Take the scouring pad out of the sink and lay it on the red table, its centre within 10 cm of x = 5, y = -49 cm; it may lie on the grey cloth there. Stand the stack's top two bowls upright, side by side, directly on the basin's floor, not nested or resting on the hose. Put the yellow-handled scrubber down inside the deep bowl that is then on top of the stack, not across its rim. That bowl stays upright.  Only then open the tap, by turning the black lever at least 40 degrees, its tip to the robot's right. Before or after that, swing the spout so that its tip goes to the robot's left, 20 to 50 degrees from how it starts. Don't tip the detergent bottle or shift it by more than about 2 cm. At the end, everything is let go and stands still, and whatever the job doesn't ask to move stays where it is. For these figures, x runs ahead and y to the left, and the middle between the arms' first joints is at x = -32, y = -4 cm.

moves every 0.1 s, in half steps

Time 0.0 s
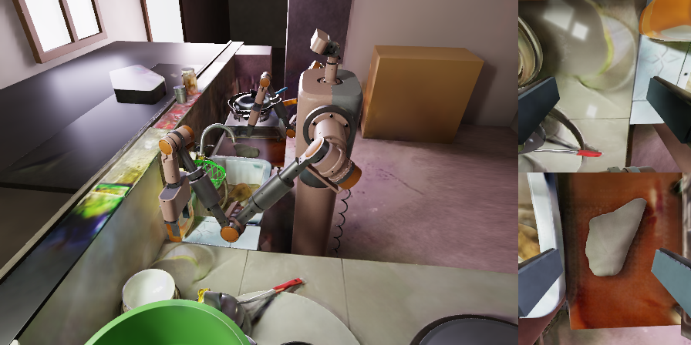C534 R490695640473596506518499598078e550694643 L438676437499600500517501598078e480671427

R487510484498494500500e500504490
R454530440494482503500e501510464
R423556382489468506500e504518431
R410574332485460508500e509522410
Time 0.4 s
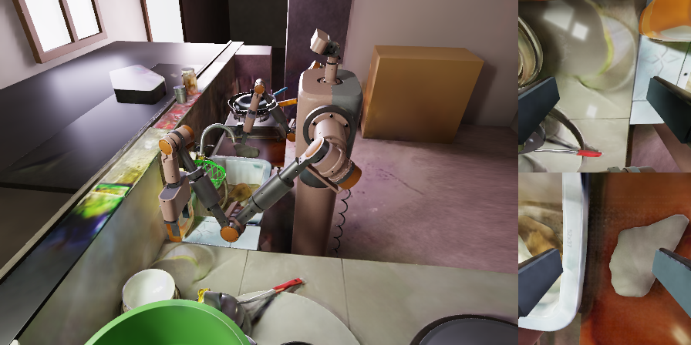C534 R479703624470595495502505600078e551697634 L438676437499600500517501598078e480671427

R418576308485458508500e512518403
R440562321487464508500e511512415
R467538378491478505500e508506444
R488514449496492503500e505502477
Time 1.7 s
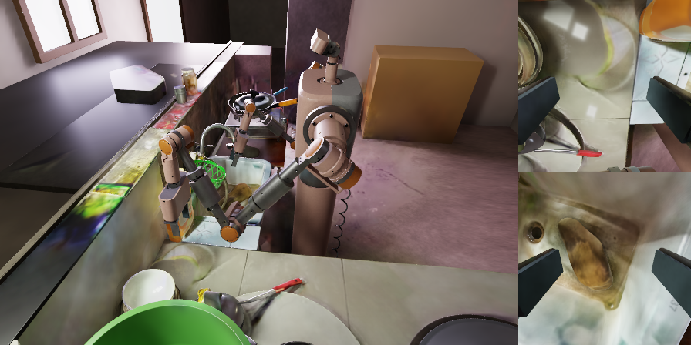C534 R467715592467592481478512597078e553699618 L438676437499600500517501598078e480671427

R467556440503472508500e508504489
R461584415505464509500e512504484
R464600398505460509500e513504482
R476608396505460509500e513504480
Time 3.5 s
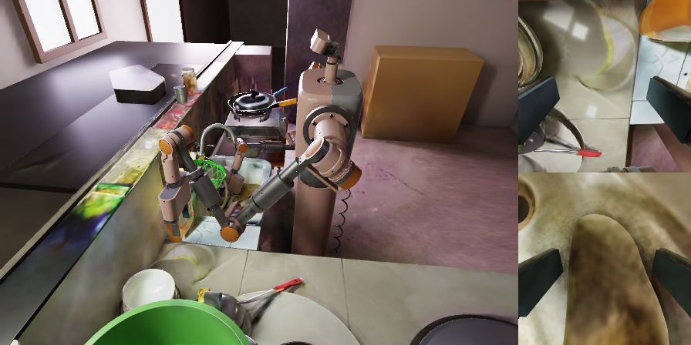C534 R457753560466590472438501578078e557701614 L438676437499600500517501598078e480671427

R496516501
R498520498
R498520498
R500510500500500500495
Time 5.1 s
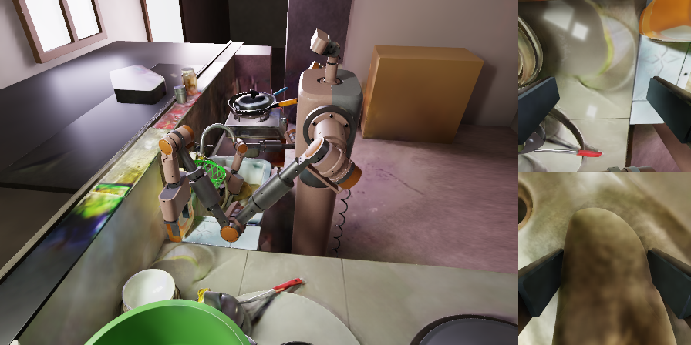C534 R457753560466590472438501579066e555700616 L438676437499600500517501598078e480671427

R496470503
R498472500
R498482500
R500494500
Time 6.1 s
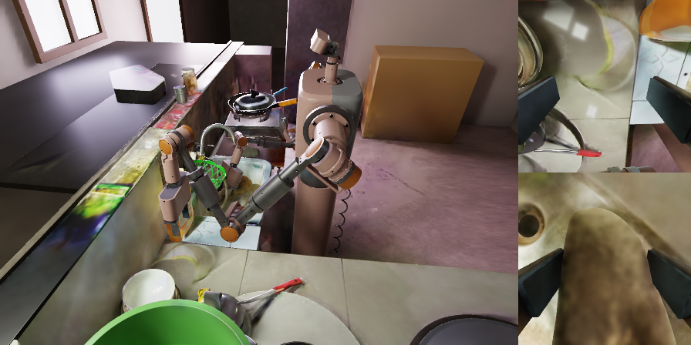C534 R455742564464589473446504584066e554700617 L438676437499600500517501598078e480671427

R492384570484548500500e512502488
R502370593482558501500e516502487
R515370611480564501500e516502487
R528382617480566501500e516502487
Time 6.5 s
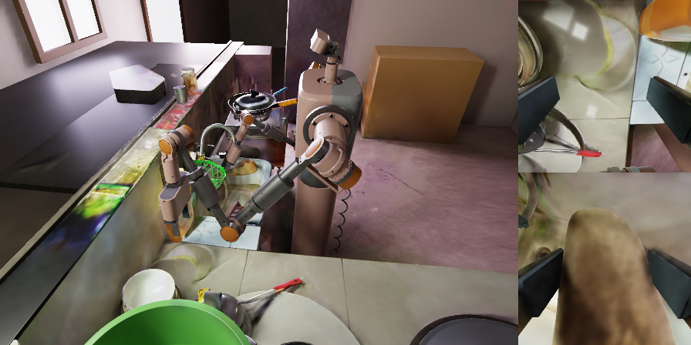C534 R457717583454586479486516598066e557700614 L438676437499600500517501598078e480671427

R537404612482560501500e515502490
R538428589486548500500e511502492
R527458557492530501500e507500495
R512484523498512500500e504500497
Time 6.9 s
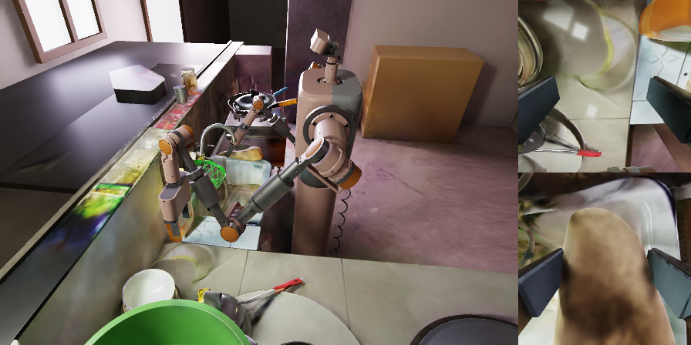C534 R463705598448585486514524596066e559701613 L438676437499600500517501598078e480671427

R503496504
hold
hold
hold
R508512539502510498500e515504508
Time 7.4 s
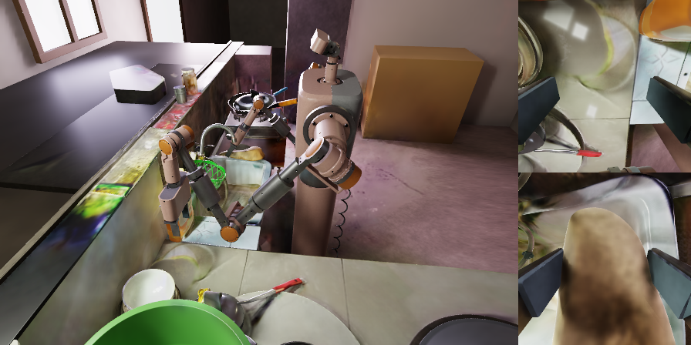C534 R464705599449585487516524596066e560701614 L438676437499600500517501598078e480671427

R534540641507536493500e543510528
R576564749514564486500e574512549
R624566807521578481500e591510563
R587536689514546488500e555504540
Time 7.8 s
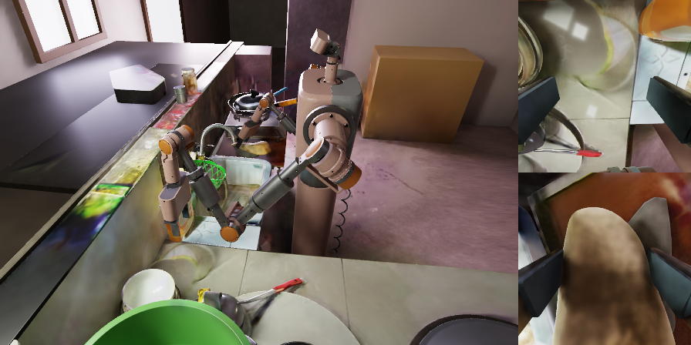C534 R480716644458589515554512583066e572702622 L438676437499600500517501598078e480671427

R589520656515538490500e548500533
R581510633513534492500e541498528
R553506585509522495500e525498518
R513500518
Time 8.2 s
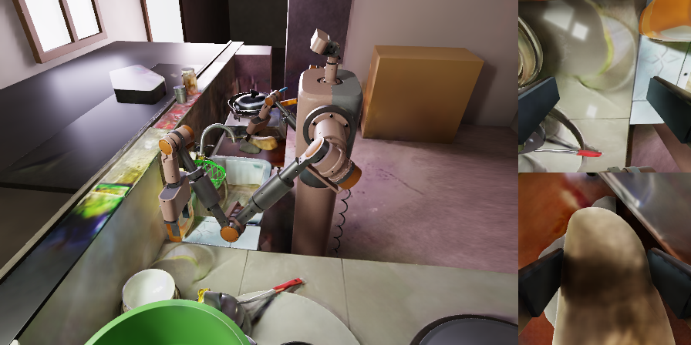C534 R492718665466590529569503572066e579702626 L438676437499600500517501598078e480671427

hold
hold
hold
hold
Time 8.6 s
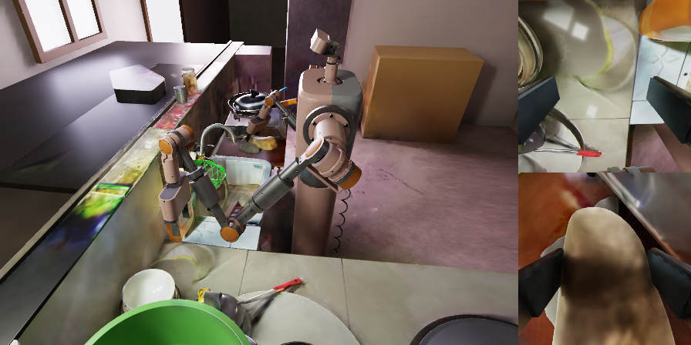C534 R492718665466590529569503573066e579702626 L438676437499600500517501598078e480671427

R502512500
R506524501
R510530500
R510532500
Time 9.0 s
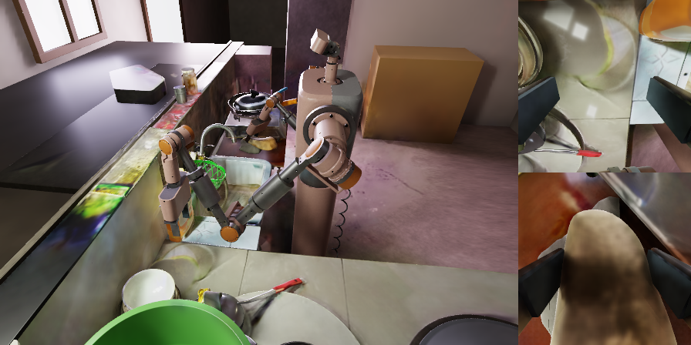C534 R491720666463588530569504572066e582702625 L438676437499600500517501598078e480671427

R510532500499498496500
R510530498
R508530499
R508524497497500496514
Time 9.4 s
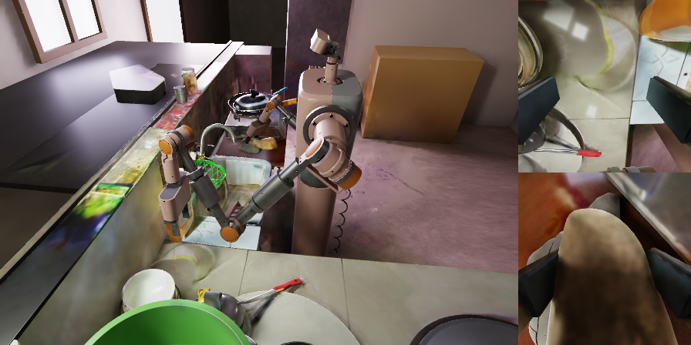C534 R491723667462588530569505572069e585702624 L438676437499600500517501598078e480671427

R508516497497500496513
R510518497499498494505e509500507
R508512497
R508510497499496494500
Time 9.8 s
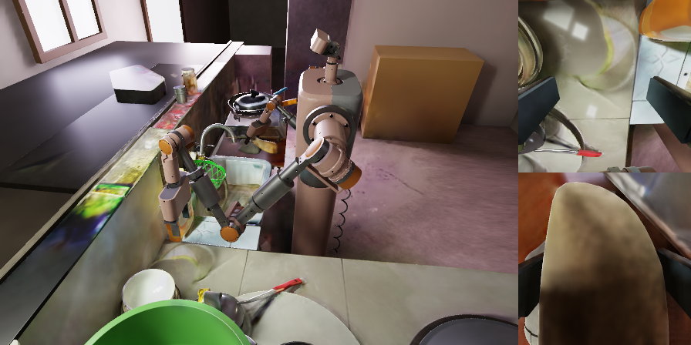C534 R491723667462588530570505572077e586702625 L438676437499600500517501598078e480671427

R508510497
R508498497
R507486495
R501482496
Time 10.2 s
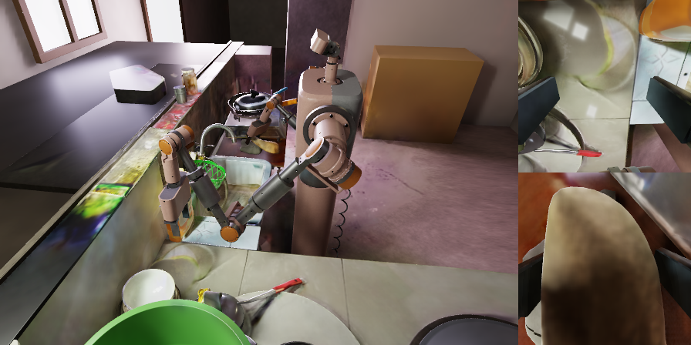C534 R493723665465589528569504573077e584702626 L438676437499600500517501598078e480671427

R493478497
R488474500
R486472500
R486472500
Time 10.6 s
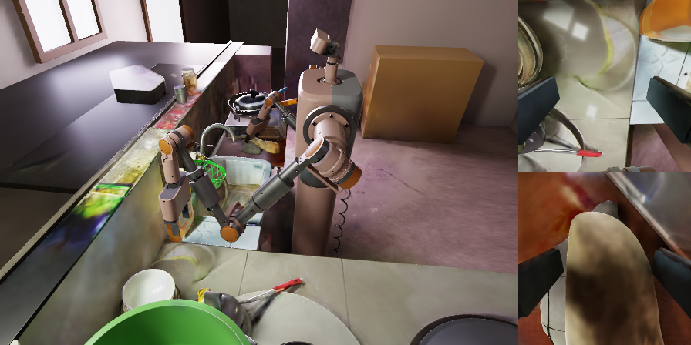C534 R491719665466590527568503573077e579702628 L438676437499600500517501598078e480671427

R488472498
R492482499e487498518
R496492501e500498514
hold
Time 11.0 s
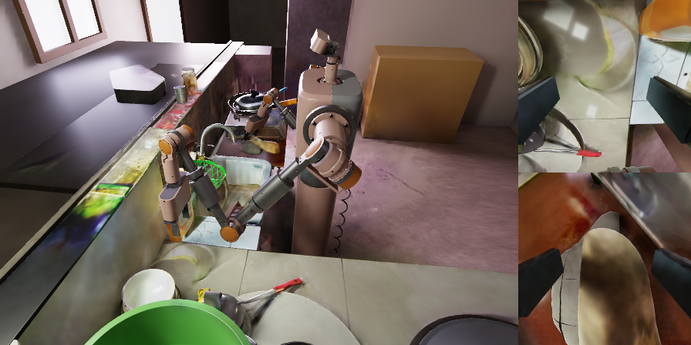C534 R490715665466590528568503573077e575702630 L438676437499600500517501598078e480671427

hold
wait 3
R509500491495500495500
R517500479492498487500
R517498477490498485500
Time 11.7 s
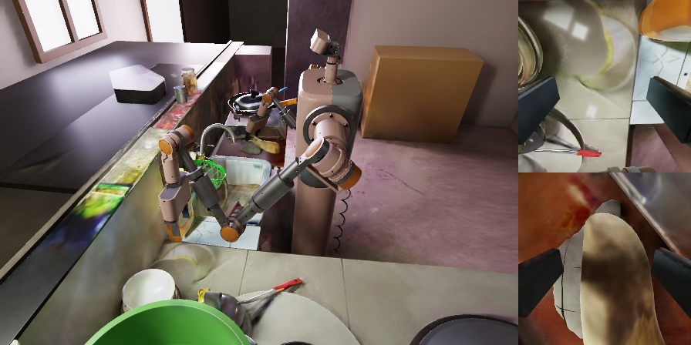C534 R492715662471593524568502573077e573702631 L438676437499600500517501598078e480671427

R510498486493498491500
R510498486493498491500
R513500482492498487500
R513498482492500487500
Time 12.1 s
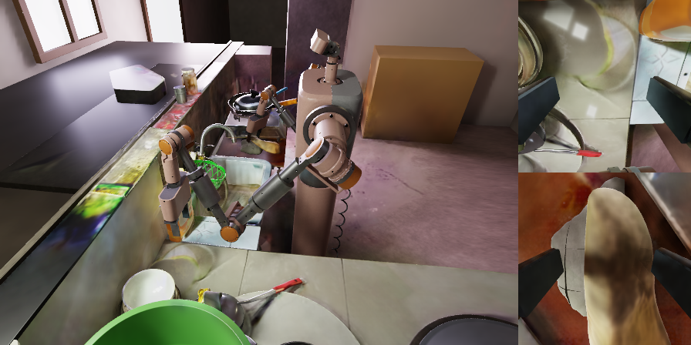C534 R495715658479596518567501574077e568701632 L438676437499600500517501598078e480671427

R512498484492500489500
R507498491495498495500e494496515
R498500490e500498512
R494500489
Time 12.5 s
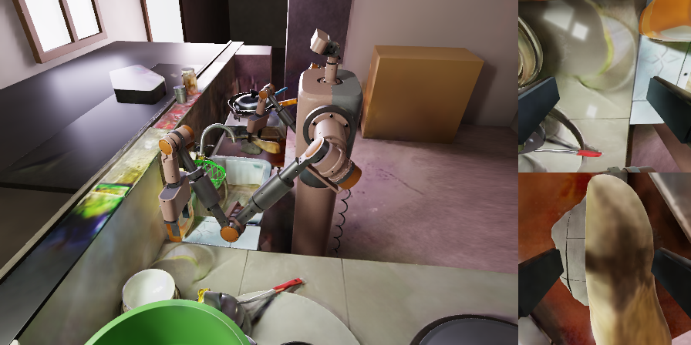C534 R496715657482597516566500575077e566700634 L438676437499600500517501598078e480671427

R492500487
R492500487
R494502489
R495502491
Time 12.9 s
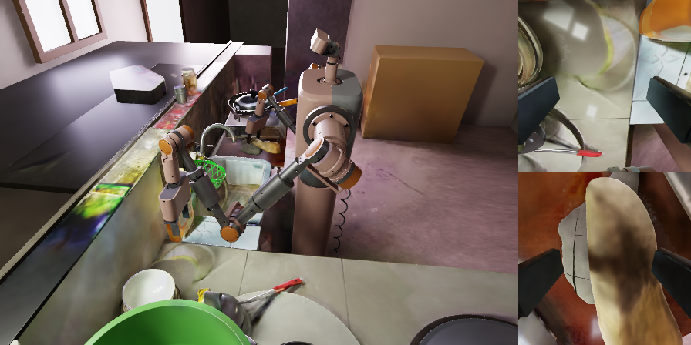C534 R494715654482597515566500575077e565700633 L438676437499600500517501598078e480671427

R497500492
R495500493
R495500495
R495500495
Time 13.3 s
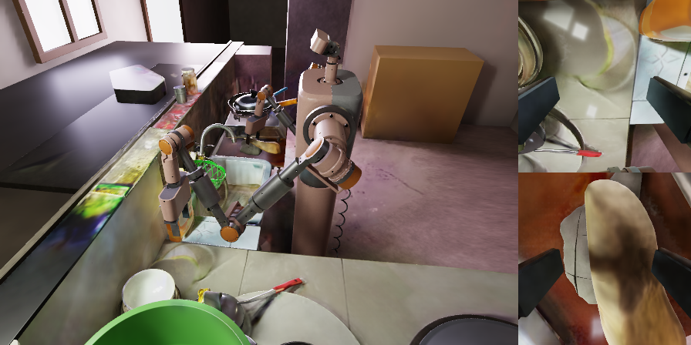C534 R494715653482597515566500575077e564700632 L438676437499600500517501598078e480671427

R495500495
R495500495e500498510
R495500497e500498512
R496500499
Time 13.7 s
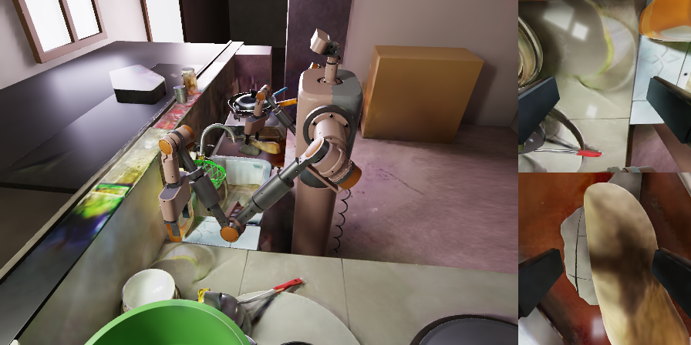C534 R493715652482597515566500575077e564700633 L438676437499600500517501598078e480671427

R495500497
R497500496
R497500496
R495500497
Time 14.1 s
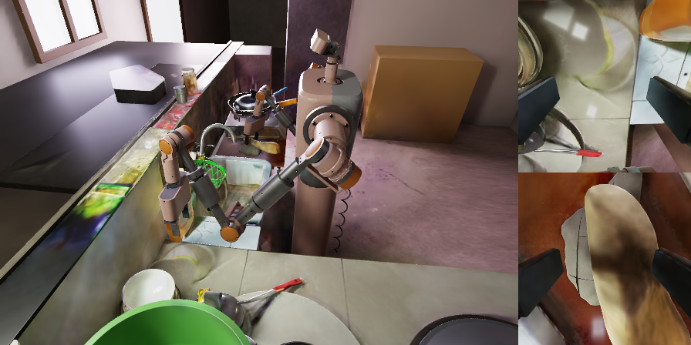C534 R492715651482597515566500575077e563700633 L438676437499600500517501598078e480671427

R495500497
R497500496
R497500496
R495500497
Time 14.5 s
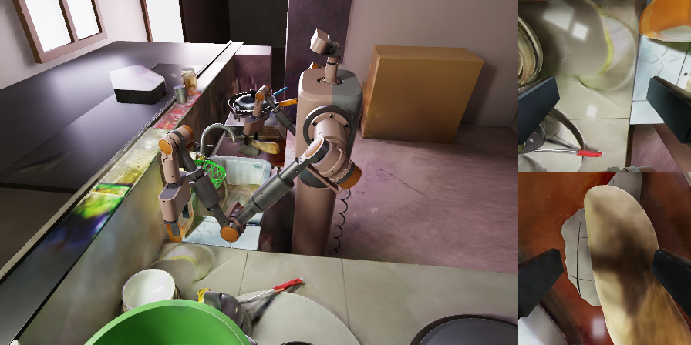C534 R491715650482597515566500575077e563700633 L438676437499600500517501598078e480671427

R495500497
Re502498510
Re502498512
hold
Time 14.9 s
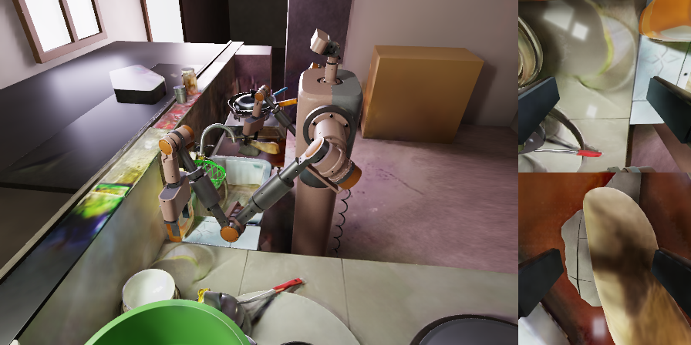C534 R491715650482597515566500575077e562700633 L438676437499600500517501598078e480671427

hold
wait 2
R495500497
R491500493
R491500491
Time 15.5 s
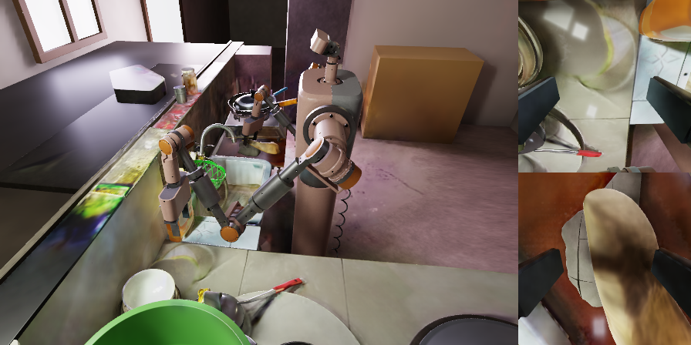C534 R490715649482597515566500575077e561700633 L438676437499600500517501598078e480671427

R491500491
R491500493
R491500493
R493500495
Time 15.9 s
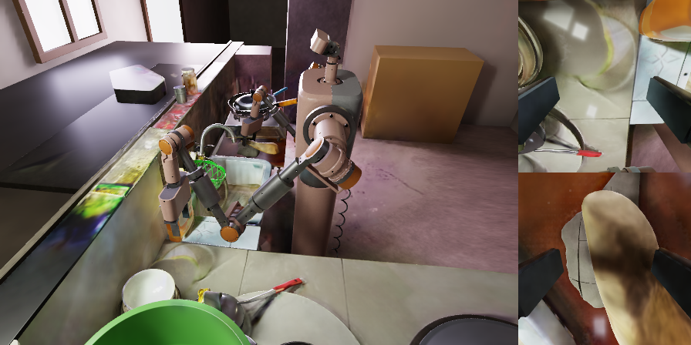C534 R488715648482597515566500575077e560700632 L438676437499600500517501598078e480671427

R493500495
R495500495
R495500495
R495500497
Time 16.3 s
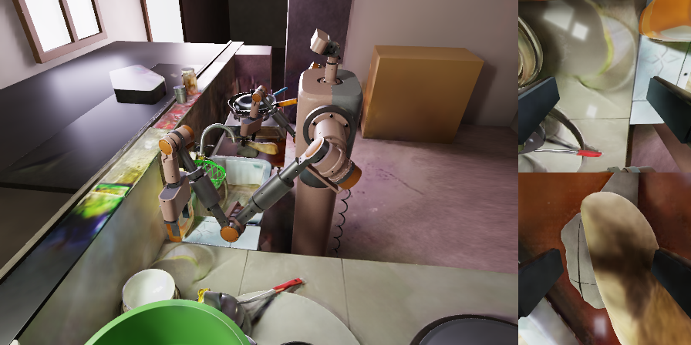C534 R487715647482597515566500575077e559699632 L438676437499600500517501598078e480671427

R495500497
R495498497
R495500497
R495500497
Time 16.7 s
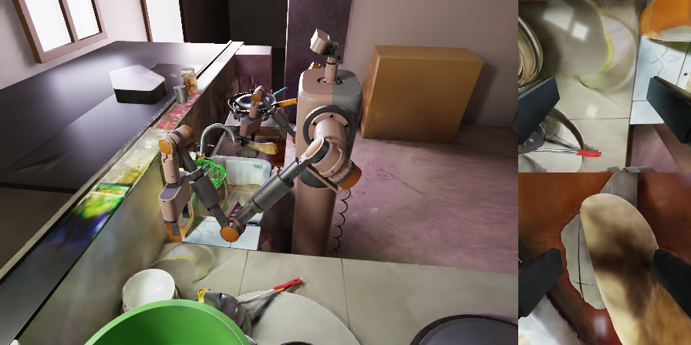C534 R487715646482597515566500575077e558699632 L438676437499600500517501598078e480671427

R495500497e498498510
R495500497e498498510
R496500499
R495500497
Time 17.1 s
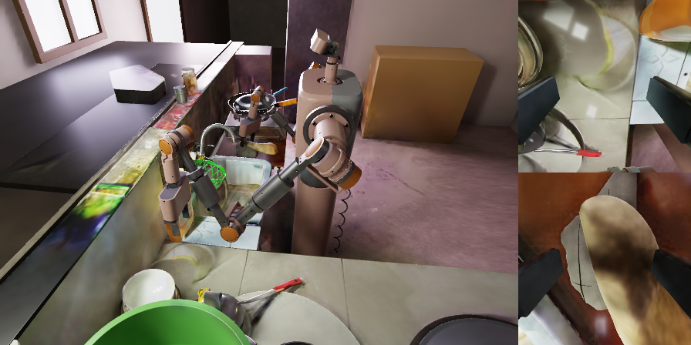C534 R486715645482597515566500575077e558699632 L438676437499600500517501598078e480671427

R495500497
R496500499
hold
hold
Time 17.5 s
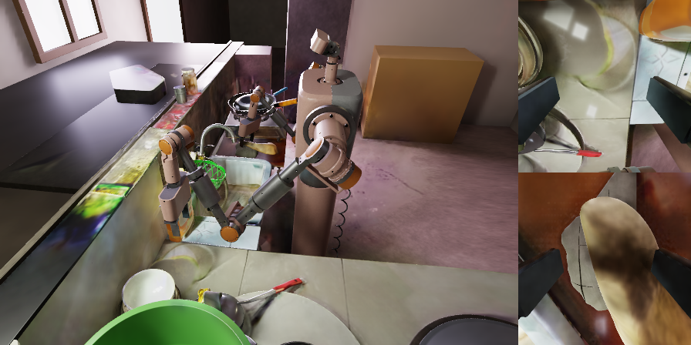C534 R485715645482597515566500575077e557699633 L438676437499600500517501598078e480671427

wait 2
R503492504
R505484505
R503476506
R500472502
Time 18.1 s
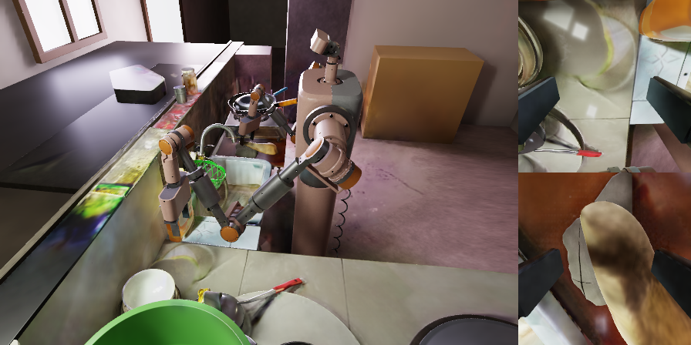C534 R485712646483597515567500575077e555698633 L438676437499600500517501598078e480671427

R500468500
R500468500
R498470500
R498470502
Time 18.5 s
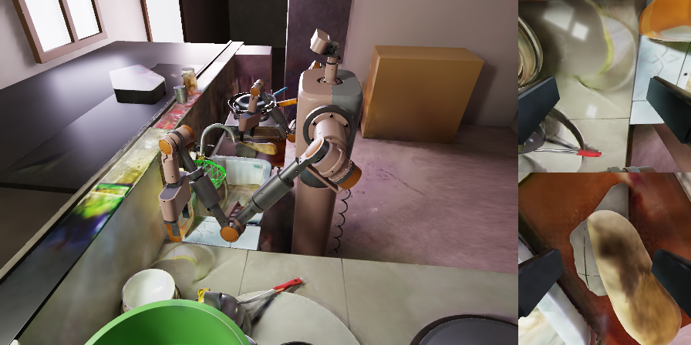C534 R485706646483597515566500575077e551697635 L438676437499600500517501598078e480671427

R498480502
R498490500
hold
hold
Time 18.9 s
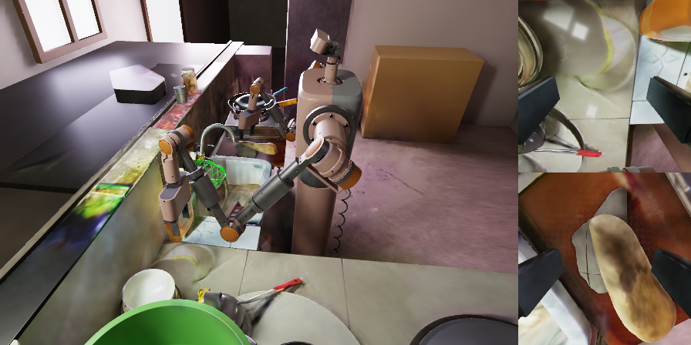C534 R485704646482597515566500575077e549696635 L438676437499600500517501598078e480671427

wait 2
L495500493e499498494
L481504468502500498500e495492481
L464508437501500494500e490486463
L451510406503500493500e486476446
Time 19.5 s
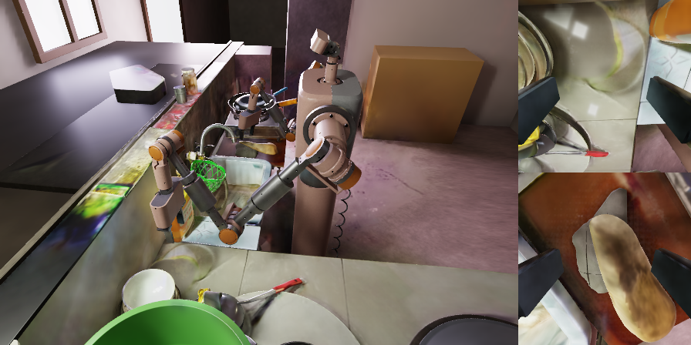C534 R485704646482597515566500575077e549696635 L433677429502600501519499598078e479669422

L445510379507498493500e486470433
L446510357511496494500e487464425
L452508345514498498500e488460421
L462508342516498500500e492458420
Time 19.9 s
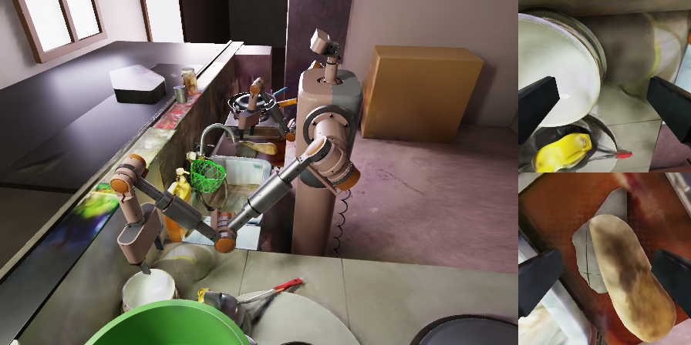C534 R485704646482597515566500575077e549696635 L422680401504600509521490597078e477662408

L473506348519498503500e496456424
L485506363517498506500e500458431
L493506386515498506500e501464441
L497504415513500506500e503472455
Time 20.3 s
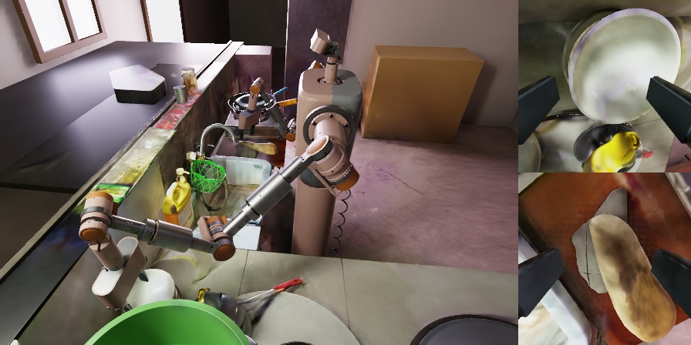C534 R485704646482597515566500575077e549696635 L419681375501598520523480595078e476655395

L500500449509500505500e502482473
L501500480e500492490
L499500496
hold
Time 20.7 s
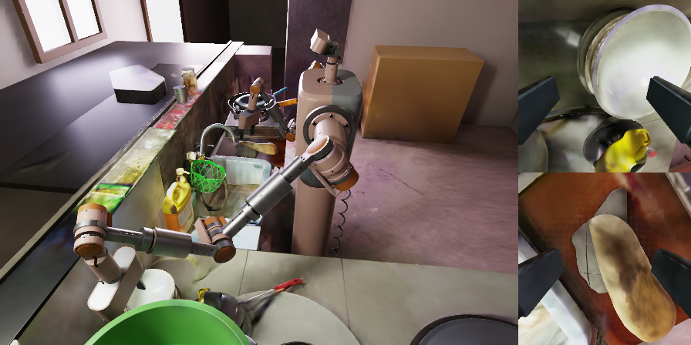C534 R485704646482597515566500575077e549696635 L419681370499597523522478595078e477653392

hold
hold
L500512498500500500460
L499524496500500500460
L499528496500498500475
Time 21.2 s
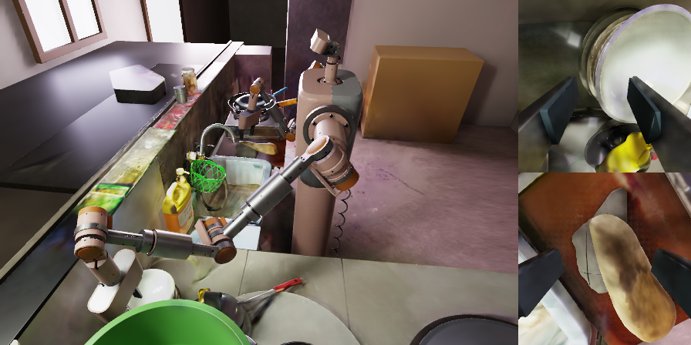C534 R485704646482597515566500575077e549696635 L419683370499597523522478595041e477654392

L499530496500498500491
L500524498500500498495
L500524500
L500526502
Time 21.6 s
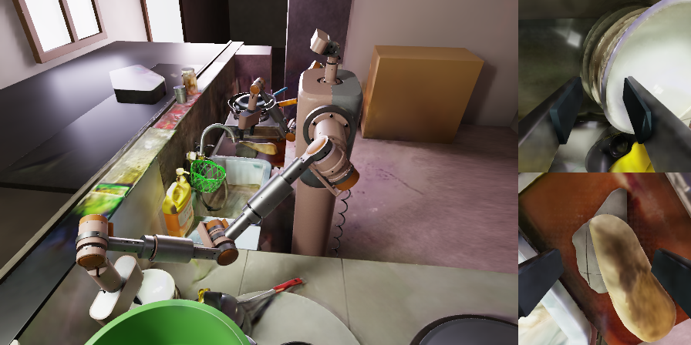C534 R485704646482597515566500575077e549696635 L418688370499597523522478595035e478656392

L500516502
L500506500500500500465
L500502500500500500465
L500500500500500500485
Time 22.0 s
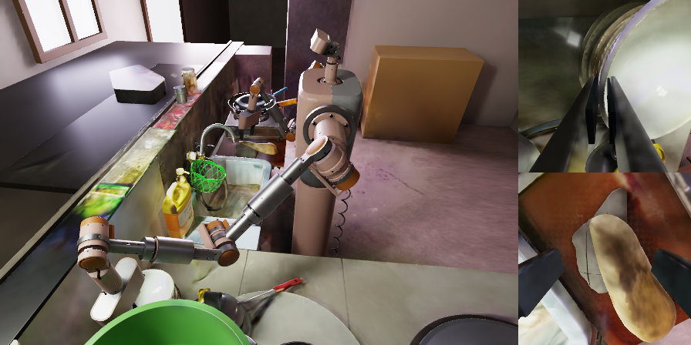C534 R485704646482597515566500575077e549696635 L418690370499597523523478595007e479656393

L500500500500500500494
L500500500500500500494
L500500500500500500494
L500488500
L500476500
L500470500
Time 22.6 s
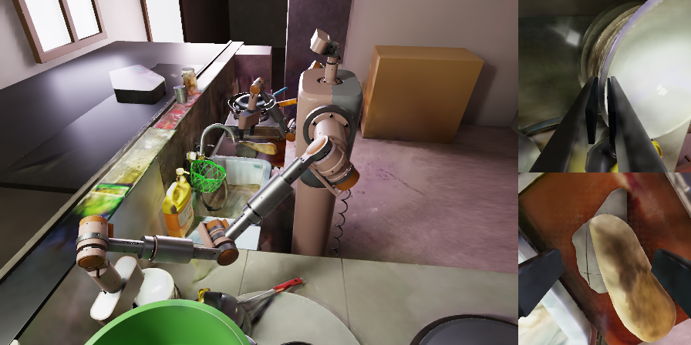C534 R485704646482597515566500575077e549696635 L419688370500597523522478595007e478656393

L500468500
L500478500
L500480500
L500474500
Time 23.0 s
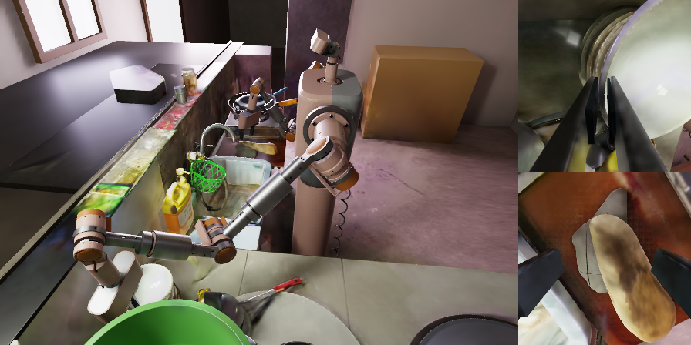C534 R485704646482597515566500575077e549696635 L419683370500597523522478595007e477653392

L500468500
L500468500
L500480500
L498492498
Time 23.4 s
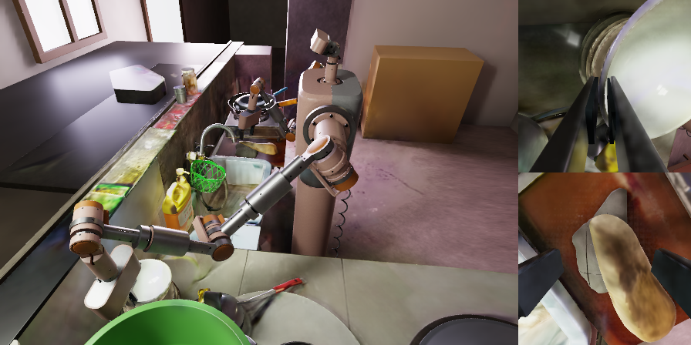C534 R485704646482597515566500575077e549696635 L419679370500597523522478595007e475650392

L500498500
hold
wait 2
L497494505e500500498
L491480520497502505494e504504497
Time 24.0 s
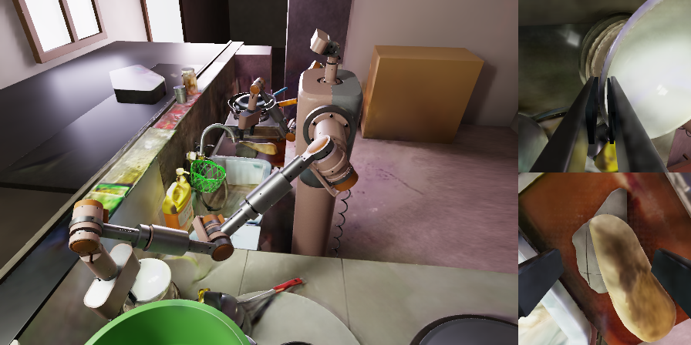C534 R485704646482597515566500575077e549696635 L418677371499597522522478595007e476650391

L484464543491506509494e507510495
L485454571490512514494e509512493
L493452602488520512494e511514492
L511460628487526510494e511514490
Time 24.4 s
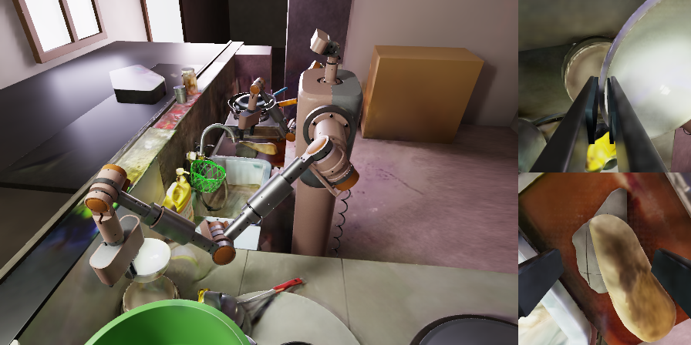C534 R485704646482597515566500575077e549696635 L416668388493598516531487594007e477653390

L534476646487534506494e513516490
L564492652488540500494e513516490
L589510644489542496494e513516492
L604520624489542492494e511516492
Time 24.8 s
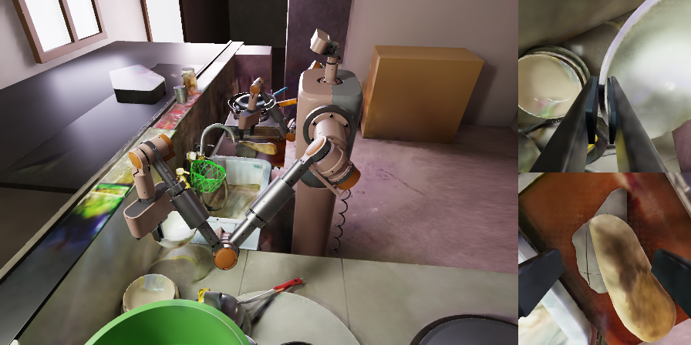C534 R485704646482597515566500575077e549696635 L430667417497599510554493584007e479656388

L606526595488538490494e509512495
L589524565491530491494e507510495
L558514536495518493494e506506497
L524506513497508496494e502502500
